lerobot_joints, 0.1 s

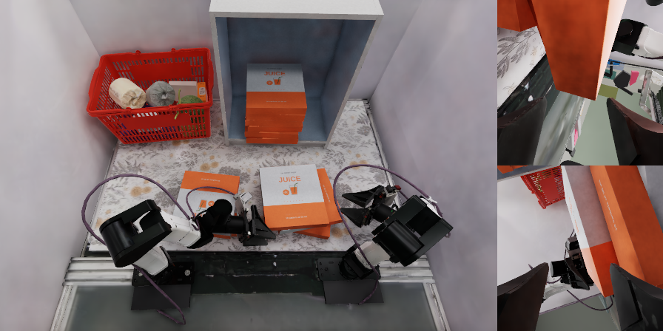R joints -55 83 35 -70 -72 -21, 185 -298 131, 69 67 -27, -30 -8 -95, 67. L joints -57 88 17 49 32 -79, 88 -37 87, 1 -95 -32, 1 -32 95, 68. Camera -168 29 962, 52 -1 -86, -3 -100 0
{"right_j1.pos": -55.2, "right_j2.pos": 83.4, "right_j3.pos": 35.0, "right_j4.pos": -70.3, "right_j5.pos": -72.0, "right_j6.pos": -20.9, "right_grip.pos": 79, "left_j1.pos": -56.8, "left_j2.pos": 88.3, "left_j3.pos": 17.2, "left_j4.pos": 48.6, "left_j5.pos": 31.6, "left_j6.pos": -79.3, "left_grip.pos": 80}

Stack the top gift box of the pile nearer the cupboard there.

{"right_j1.pos": -55.3, "right_j2.pos": 84.2, "right_j3.pos": 34.6, "right_j4.pos": -70.7, "right_j5.pos": -71.7, "right_j6.pos": -21.2, "right_grip.pos": 79, "left_j1.pos": -56.8, "left_j2.pos": 88.2, "left_j3.pos": 17.0, "left_j4.pos": 49.4, "left_j5.pos": 31.9, "left_j6.pos": -79.3, "left_grip.pos": 80}
